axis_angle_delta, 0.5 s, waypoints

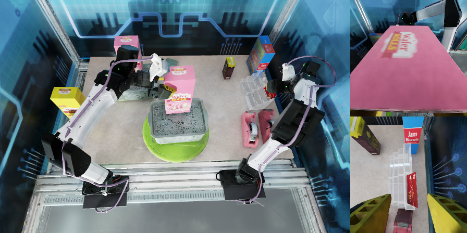R 393 -523 161, 61 1 -79, 0 -100 -1, 60. L 280 -2 355, 4 -94 -34, -100 -5 0, 61. Camera -173 33 931, 48 -5 -87, -7 -100 2

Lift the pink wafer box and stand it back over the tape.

right position: 1.3 -0.5 0.1; rotation: -0.22 -0.84 0.50 2.2; gripper: 6.1
left position: 0.0 0.0 0.0; gripper: 5.0
